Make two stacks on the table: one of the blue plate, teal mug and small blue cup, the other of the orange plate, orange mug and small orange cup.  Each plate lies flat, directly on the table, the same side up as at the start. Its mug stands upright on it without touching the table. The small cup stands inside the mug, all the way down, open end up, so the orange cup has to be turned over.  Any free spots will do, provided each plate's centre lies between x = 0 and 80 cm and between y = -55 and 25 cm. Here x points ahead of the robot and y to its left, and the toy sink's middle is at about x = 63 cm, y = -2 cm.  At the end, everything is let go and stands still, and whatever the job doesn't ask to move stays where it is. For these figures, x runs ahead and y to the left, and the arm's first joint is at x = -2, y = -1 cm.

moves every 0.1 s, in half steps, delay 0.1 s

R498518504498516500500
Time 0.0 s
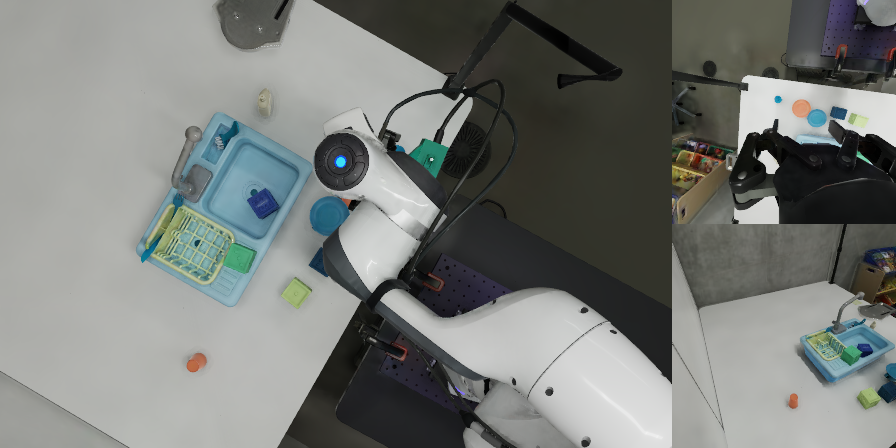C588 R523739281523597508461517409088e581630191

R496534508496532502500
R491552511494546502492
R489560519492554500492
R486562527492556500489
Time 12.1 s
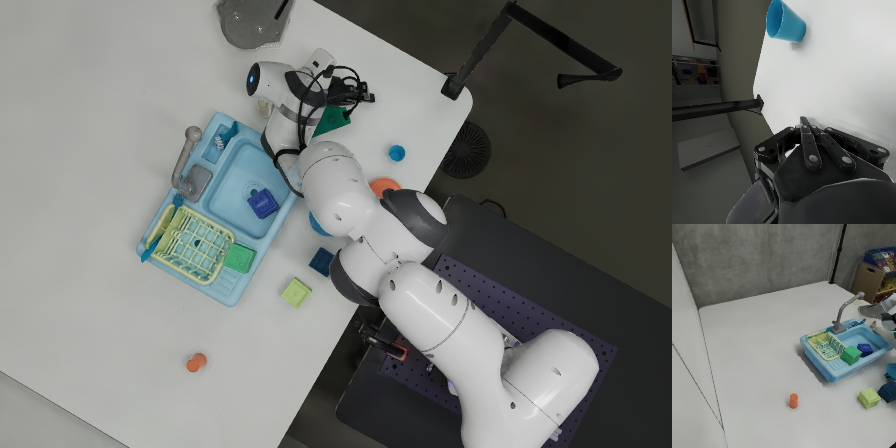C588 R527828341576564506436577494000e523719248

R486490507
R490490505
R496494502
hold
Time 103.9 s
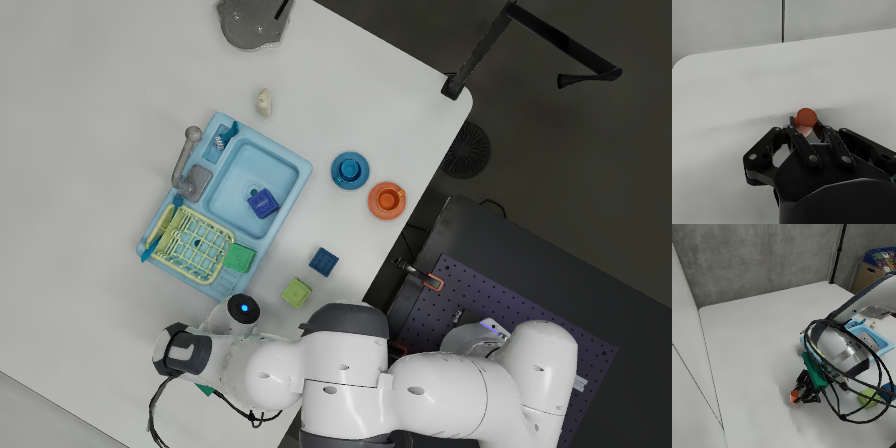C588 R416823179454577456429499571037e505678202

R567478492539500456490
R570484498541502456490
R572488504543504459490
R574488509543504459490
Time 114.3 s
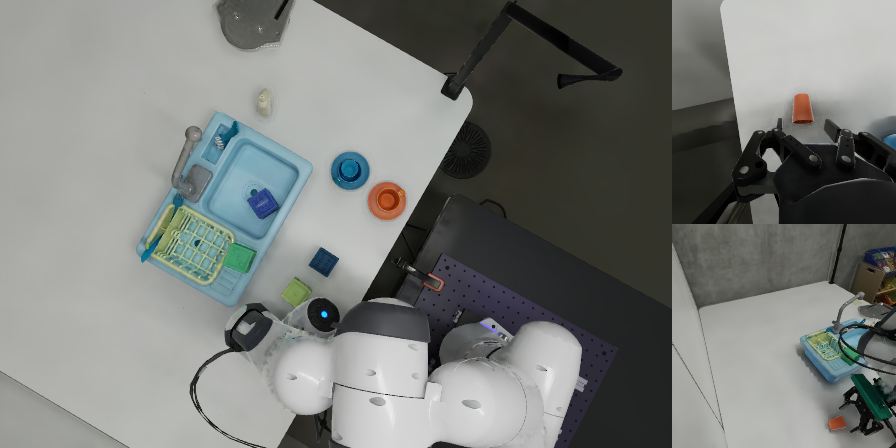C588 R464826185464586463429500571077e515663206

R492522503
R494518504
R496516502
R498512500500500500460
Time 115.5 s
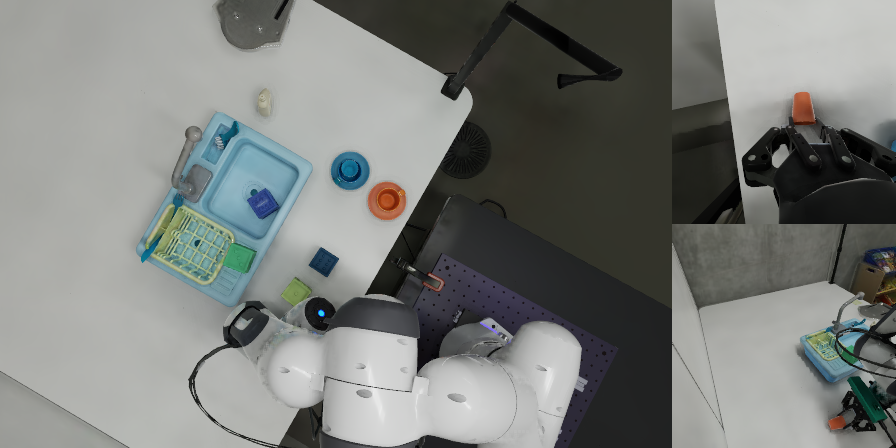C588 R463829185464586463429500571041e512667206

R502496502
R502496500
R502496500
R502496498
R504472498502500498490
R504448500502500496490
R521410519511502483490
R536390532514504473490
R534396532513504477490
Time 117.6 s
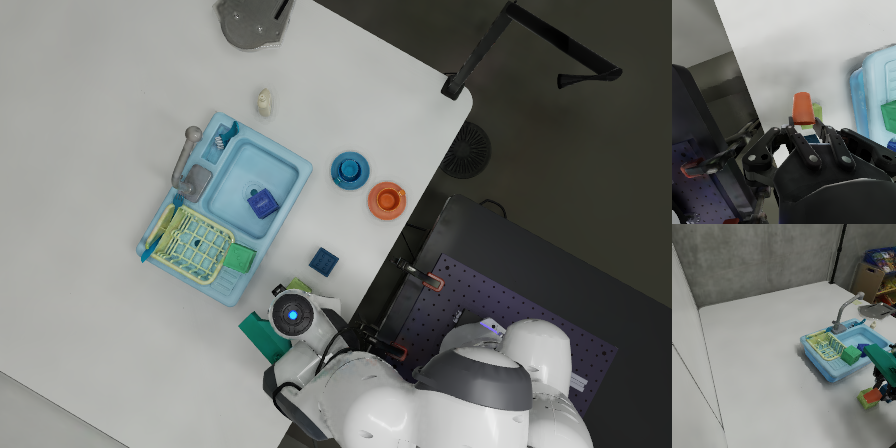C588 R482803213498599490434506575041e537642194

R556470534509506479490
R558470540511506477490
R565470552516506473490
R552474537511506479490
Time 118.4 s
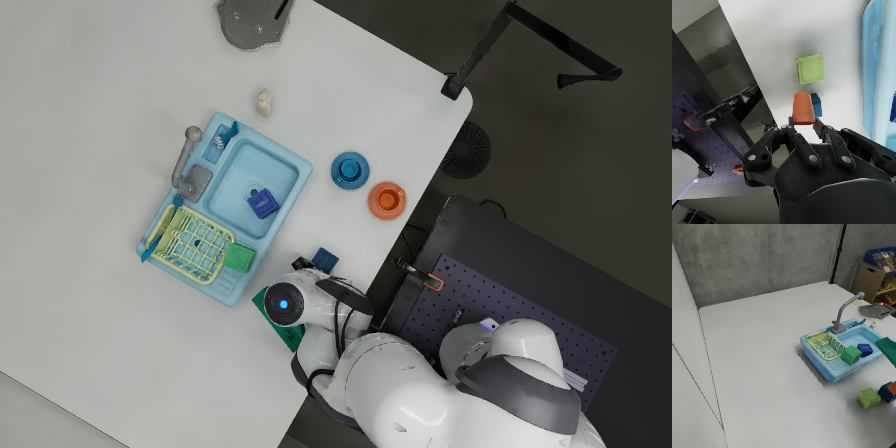C588 R497797230519598504439509578041e543638194

R547478547515506479490
R549478553517506477490
R554478565520506473490
R541480555517504479490
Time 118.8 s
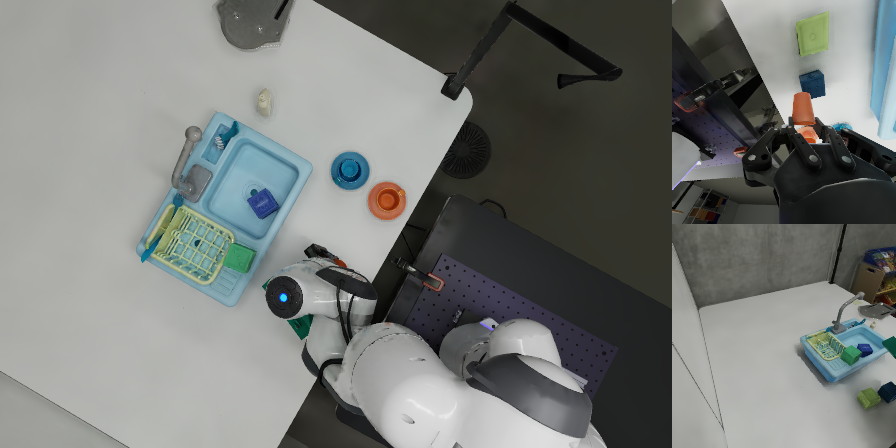C588 R506796238528595510441509580041e544638194

R540484561517504479490
R546488569522504475490
R553490579524504471490
R540492567521502477490
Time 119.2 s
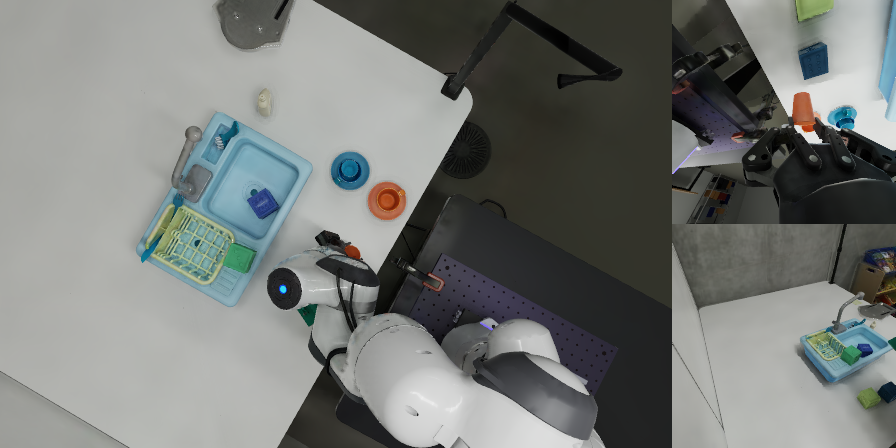C588 R513794246537592515444509582041e544638195

R540496571524502475490
R543498577526502474490
R551498587528502470490
R540498573524502475490
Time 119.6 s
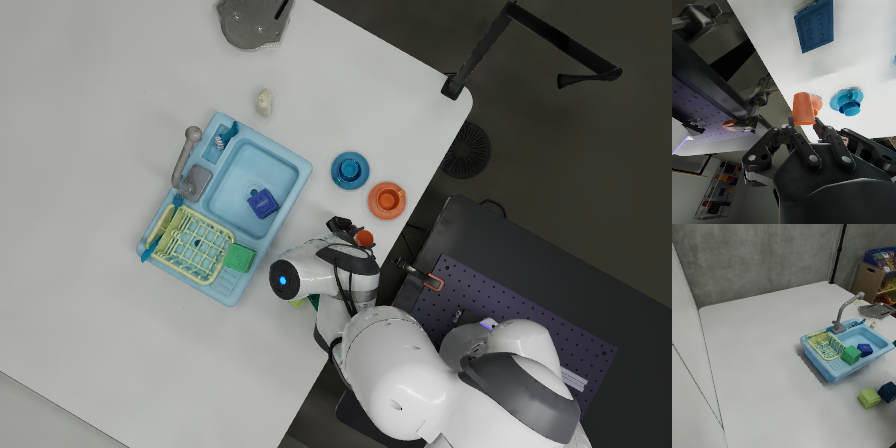C588 R521794255546586521446508584041e539641195

R539504577526502476490
R543508581526500474490
R549510587528500472490e416560491
R535508574526500476490e430554492
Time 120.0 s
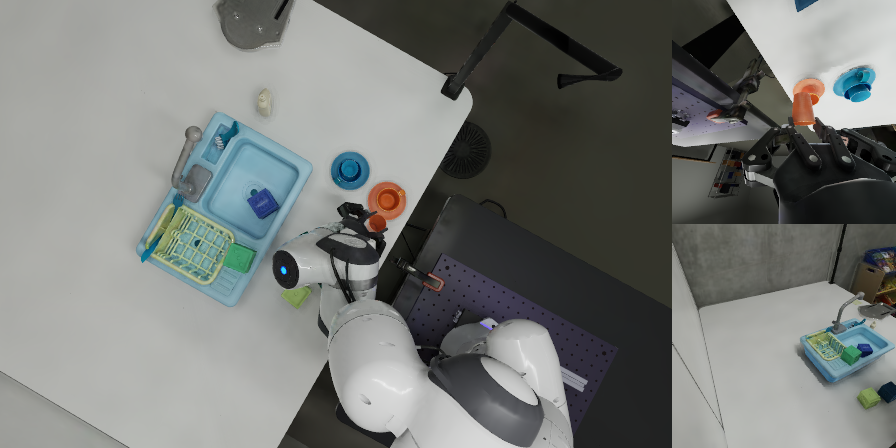C588 R528796263554580527448506585041e531645194

R530516570523500477490
R524520564521500479490
R520524559521500481490
R515526551519498483490
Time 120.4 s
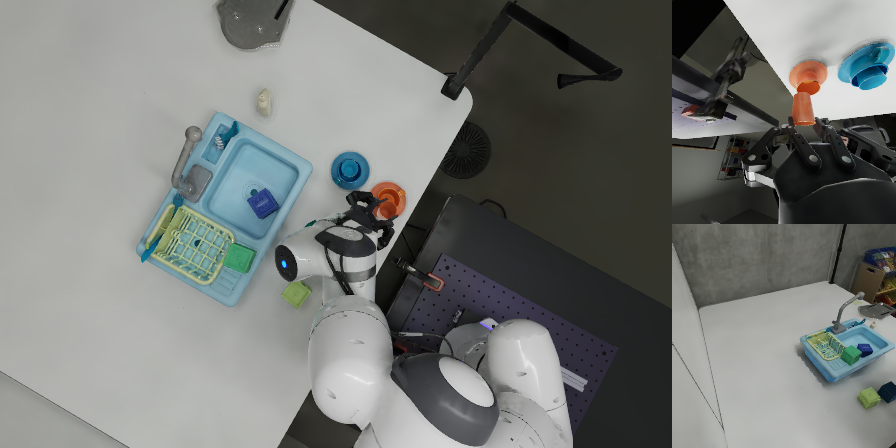C588 R534799271562571532450504587041e522652193

R509526545517498485490
R502518536513496489490
R496518530510496493490
R492518526510498495490
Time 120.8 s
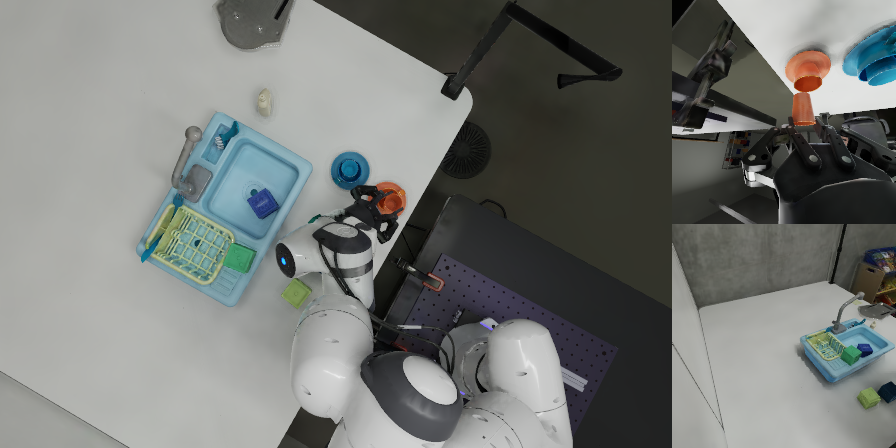C588 R537802274567565536450503587041e516659193

R493520522508498495490e467542490
R493522520508498495490e467544488
R493524518508498495490
R491522515508498495490
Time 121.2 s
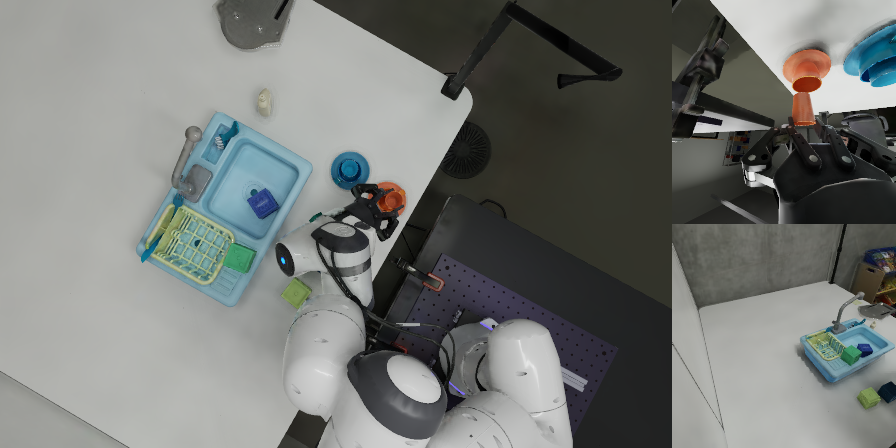C588 R538804276568563538450502587041e513663192

R489516513508498497490
R487510511508500499490
R487506509506500498490
R486502507
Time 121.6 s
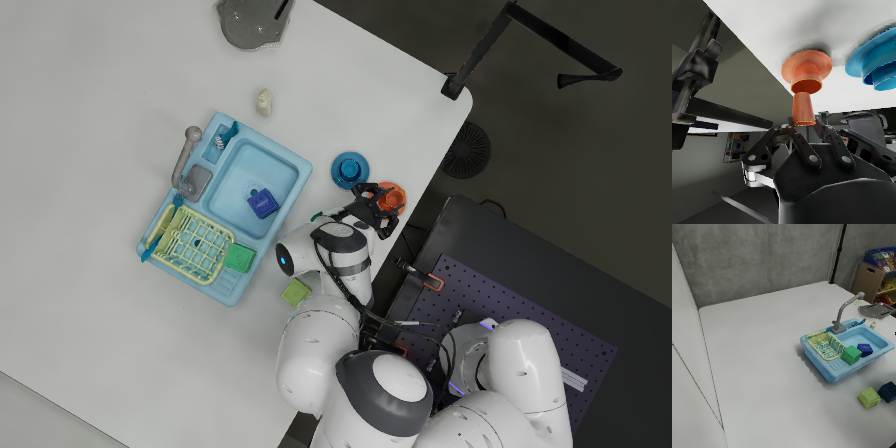C588 R538806277569561539450502587041e510666192

R486502505
R488502505
R490502503
R496500502
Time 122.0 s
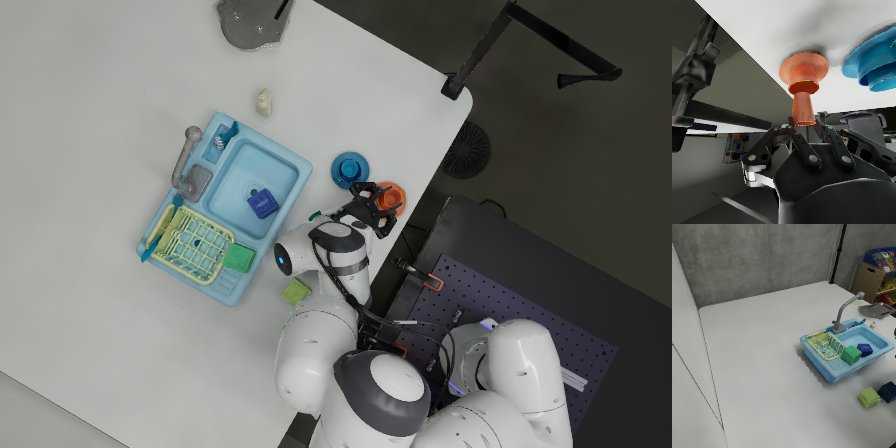C588 R537806278569561540450501586041e510667191

hold
hold
R502496500
R502496500
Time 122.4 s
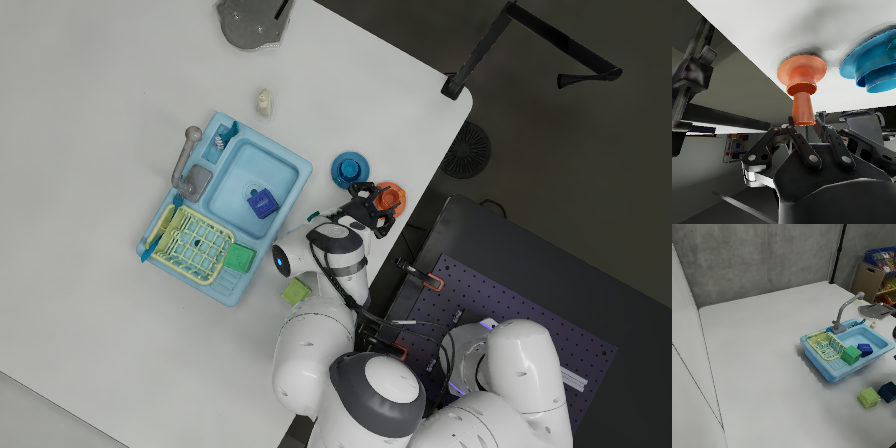C588 R536807278569560541449500586041e509668191

R500496500
hold
hold
hold
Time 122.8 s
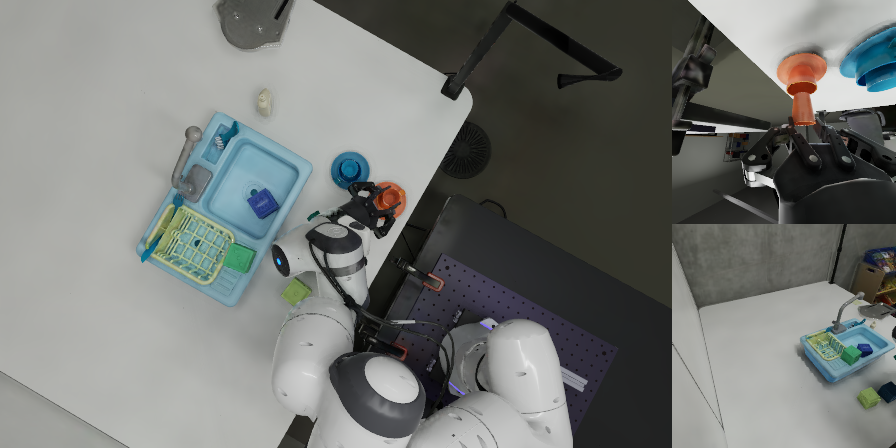C588 R536807278569559540450500586041e509669190

hold
R500510498
R500522498
R500536498
R500546500
R502554504
R501560508e470558504
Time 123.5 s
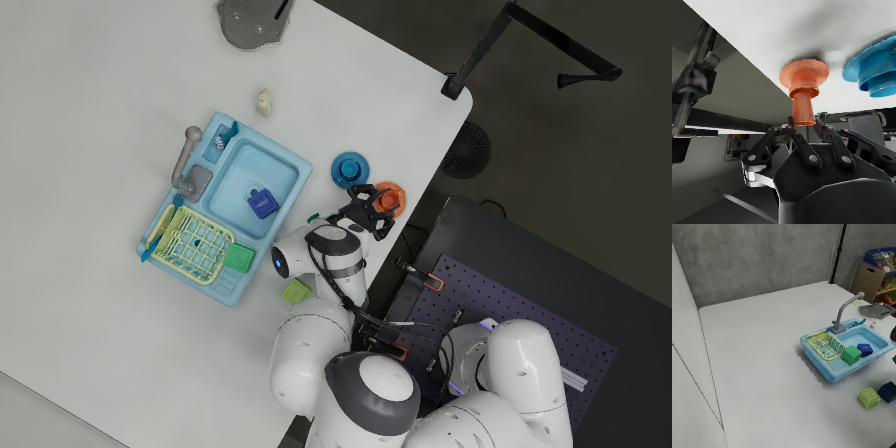C588 R536809277570559540450500587041e507671190

R499558510e470556504
R499556512
R499542512
R499530512
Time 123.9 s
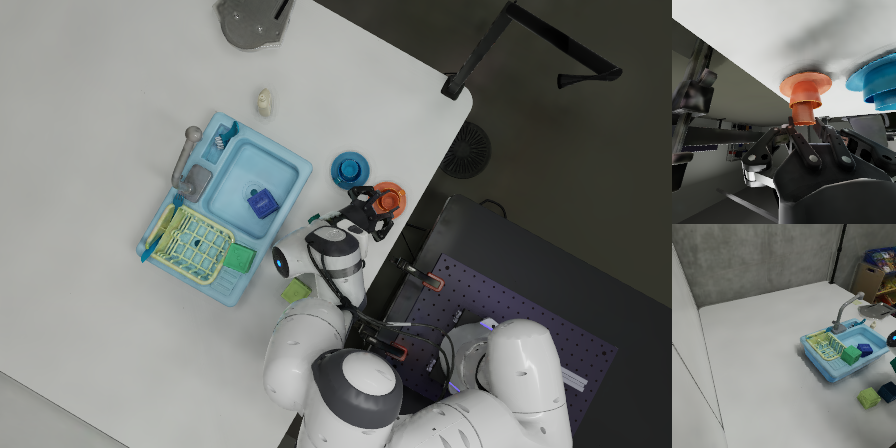C588 R537815276571558540451500587041e504676190

R497520510496496504490
R498516508496498506490
R498514508496498506490
R500512506
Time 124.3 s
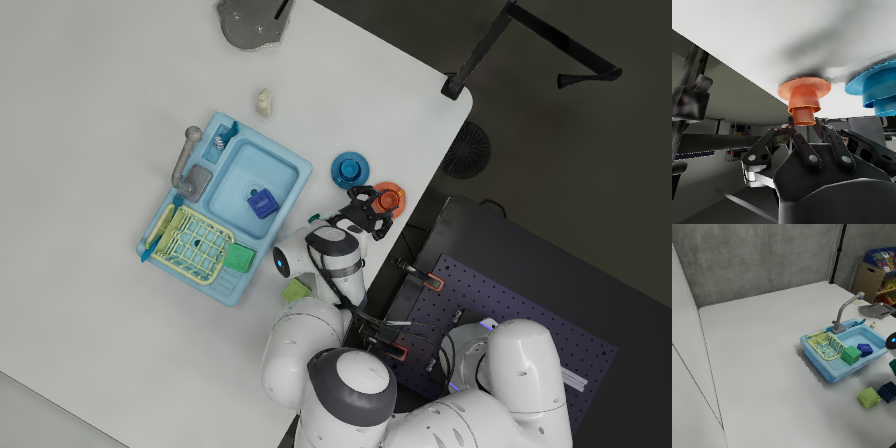C588 R536817277570559541450499587041e503679190

R502510504
R502506500
R500502500500498500521
R498500498500498498521
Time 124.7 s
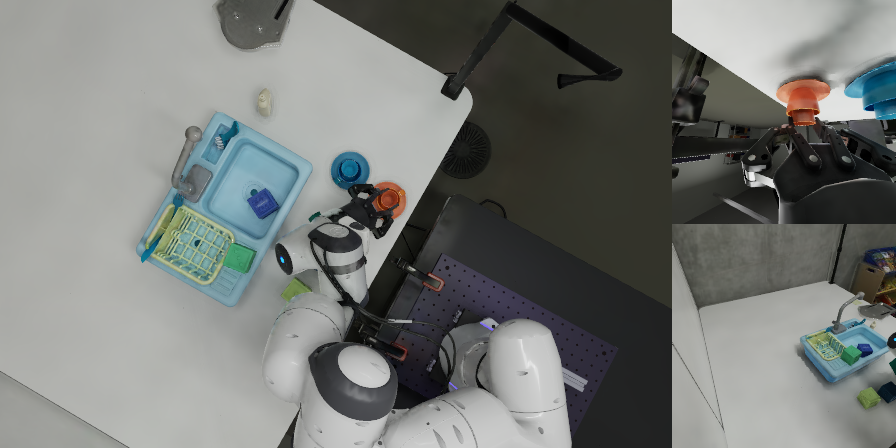C588 R537818278569560540450500587041e503679192

R498500498500500498521
R500498500500500498515
R500496500500500498506
R502496500
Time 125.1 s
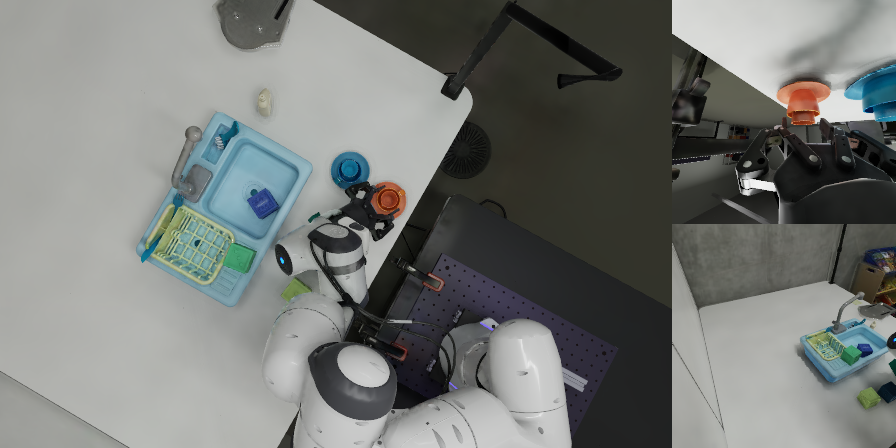C588 R536819278569561540450500586062e503679192

R502496500
R502496500
R502496500
R502496500
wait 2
R494474498
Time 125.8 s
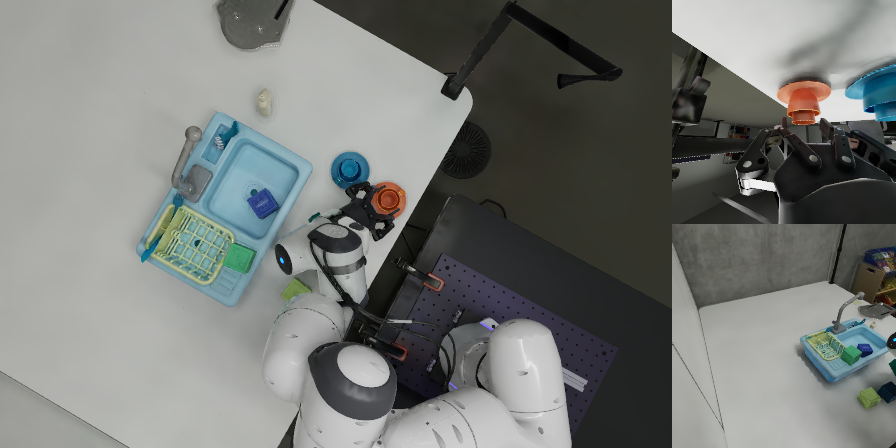C588 R537819278569560540450500587062e503679192

R488452493
R479410489
R469374480e559394454
R468362472e573378452
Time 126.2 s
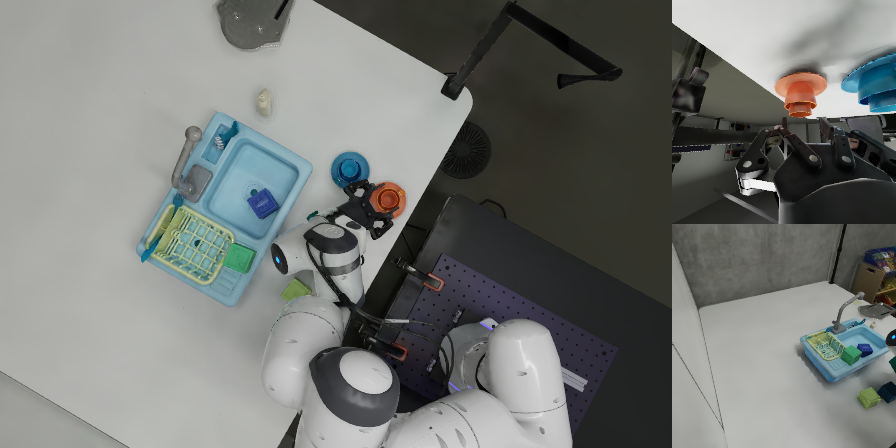C588 R535813279570558541450500586062e505676190

R474366460496500506500
R491410459494502508500
R504450464494502506500
R514478475496500506500
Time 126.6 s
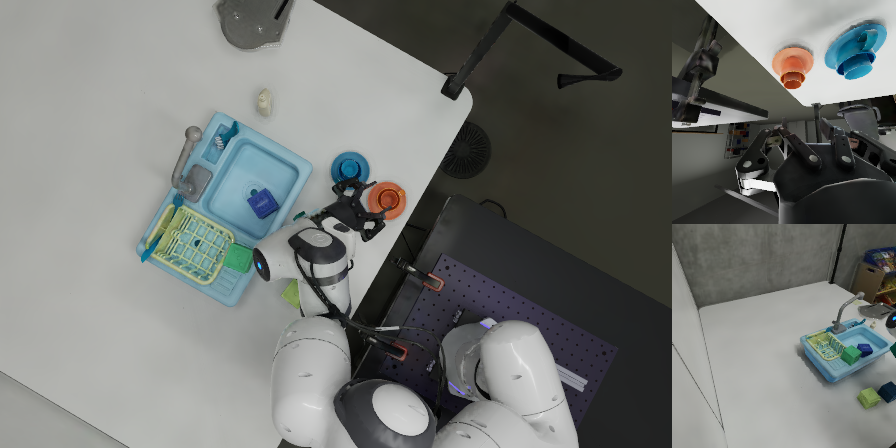C588 R529796277570558541450499586062e512664183

R515490485
R513492491
R506492492
R502492494
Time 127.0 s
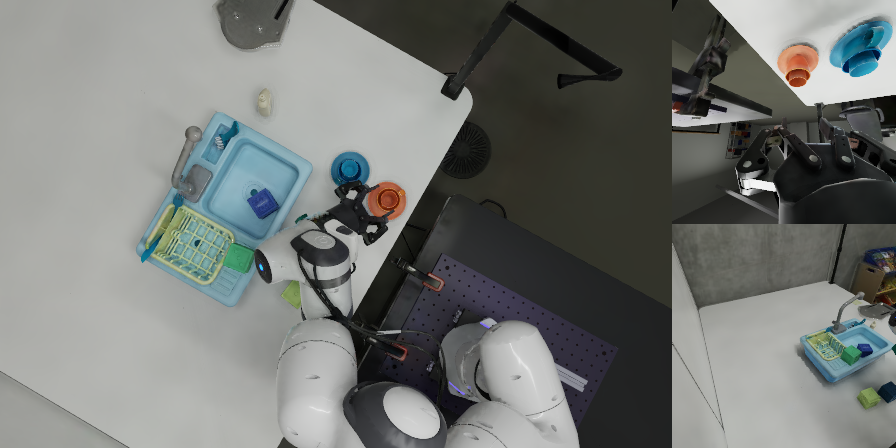C588 R531795275571559540450501587062e514661183

R498496496
R496498496
hold
hold
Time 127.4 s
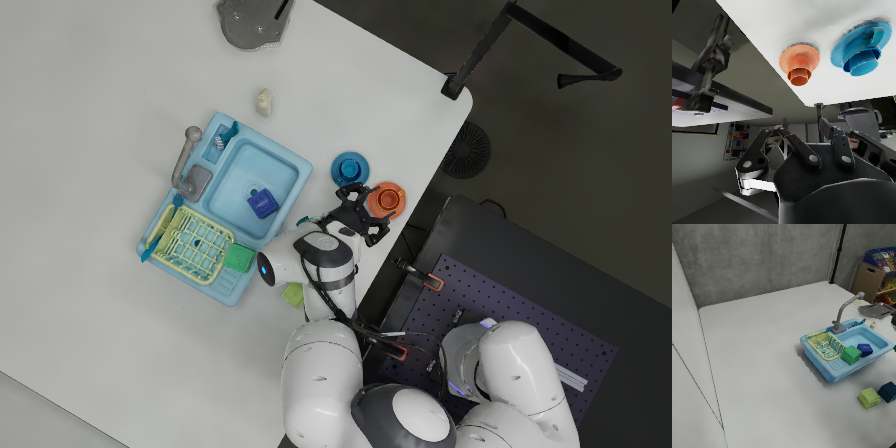C588 R531793274569560540449501586062e516659183

hold
R500502504
R500502504
R500502504
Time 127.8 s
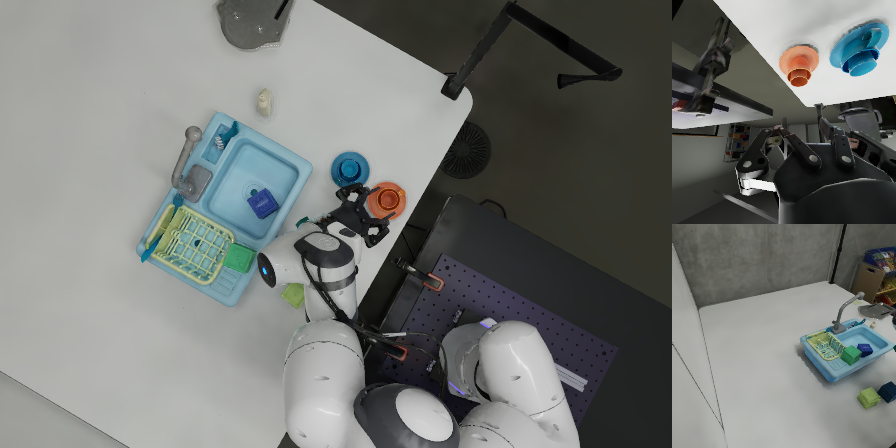C588 R531794274569561540450500586062e516659183

R500502504
R500502504
R500502504
R500502504
R500502504
R500502504
R500502504
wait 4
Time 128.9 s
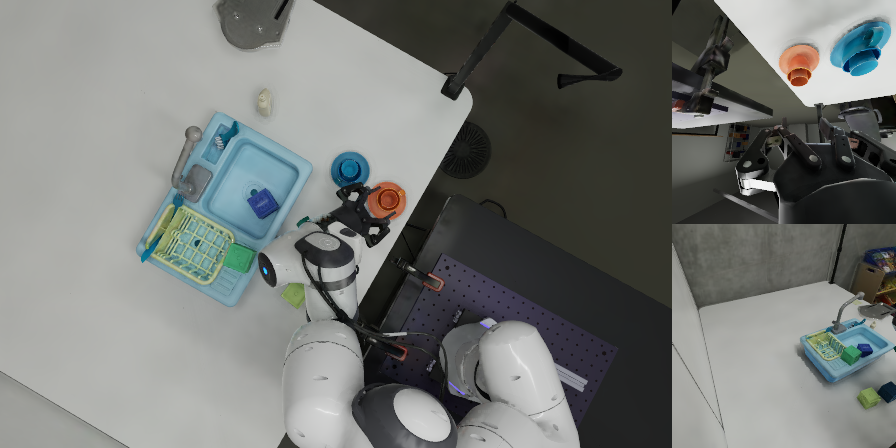C588 R531794274569560541450500586062e516659183

hold
hold
hold
hold
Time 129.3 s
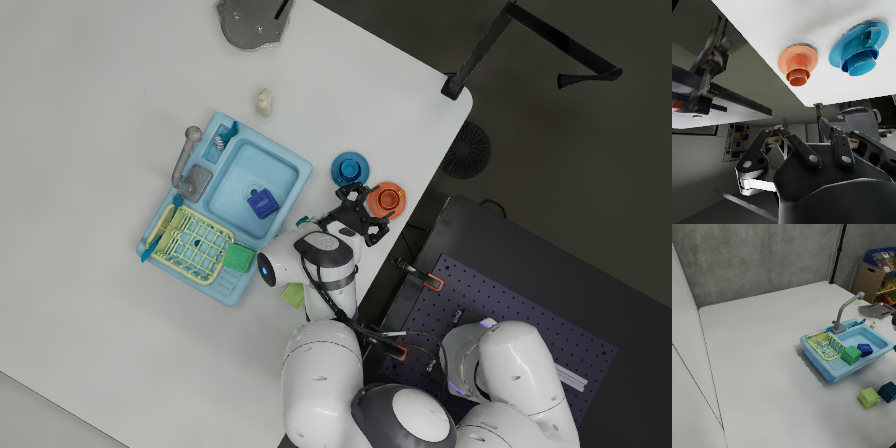C588 R531794275569560541449499586062e515659183

hold
hold
hold
hold
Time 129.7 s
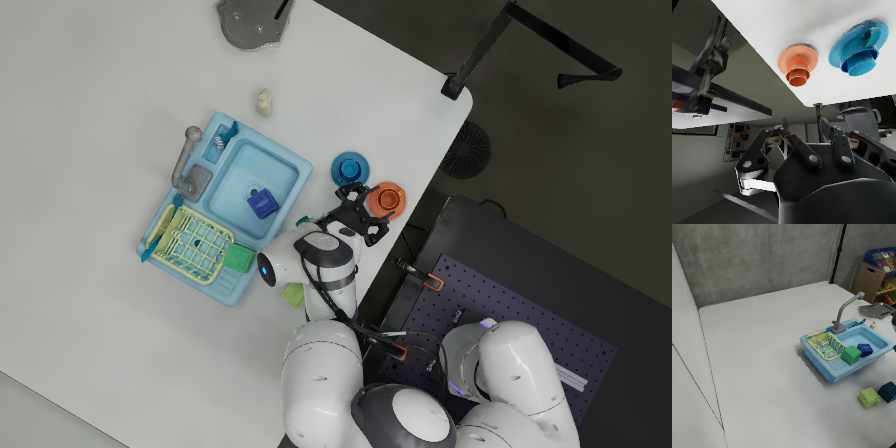C588 R531794275569560541449499586062e515659183

hold
hold
hold
hold
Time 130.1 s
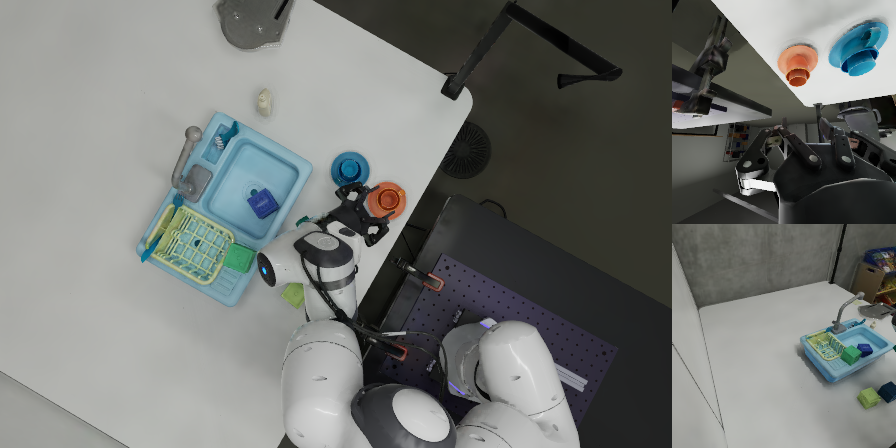C588 R531794275569560541449499586062e515659183

hold
hold
hold
hold
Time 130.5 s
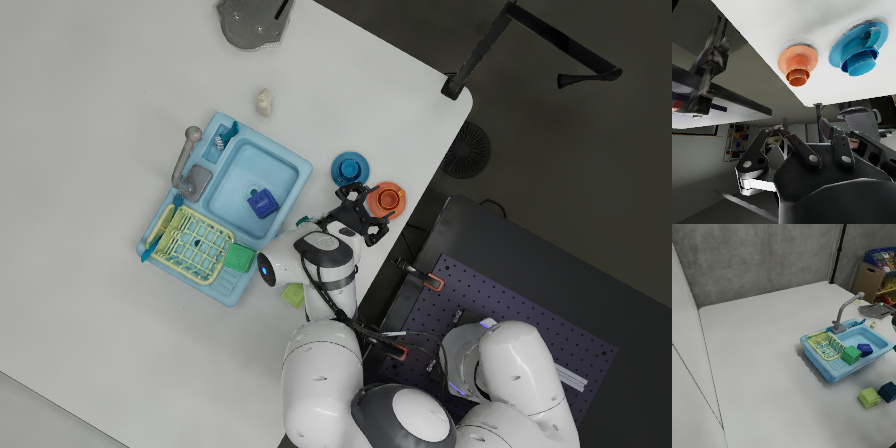C588 R531794275569560541449499586062e515659183

done
